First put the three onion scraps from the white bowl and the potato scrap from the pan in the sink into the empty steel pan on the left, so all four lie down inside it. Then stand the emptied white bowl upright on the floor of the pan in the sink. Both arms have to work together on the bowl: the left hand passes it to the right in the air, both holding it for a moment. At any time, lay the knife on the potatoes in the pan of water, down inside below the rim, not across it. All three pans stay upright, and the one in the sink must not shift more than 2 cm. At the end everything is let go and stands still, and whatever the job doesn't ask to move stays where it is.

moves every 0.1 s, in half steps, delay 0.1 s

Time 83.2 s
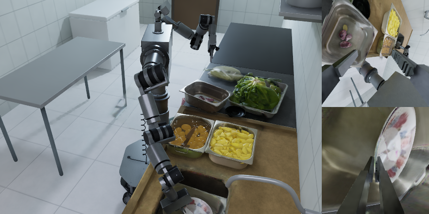C535 R529830479538591513588460527010e486740528 L590718711494574433494433426060e579706804 E500554

R500498500500500500509
hold
hold
hold
R498500498500500500524
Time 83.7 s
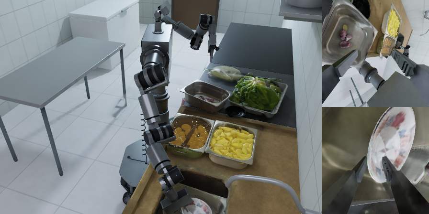C535 R530830478539591512587459527026e486740528 L590718711494574433494433426060e579706804 E500554

R496500498500500500524
R494500499500500500535
R494500497498500500528
R496500498500500500510
hold
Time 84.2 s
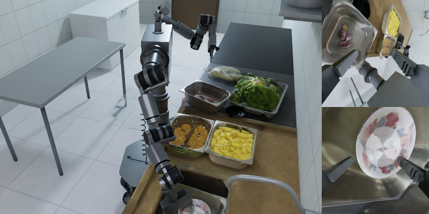C535 R529830478539591512587459527079e485740528 L590718711494574433494433426060e579706804 E500554

R494486499
R489472495
R475446493
R467422491
R469414493
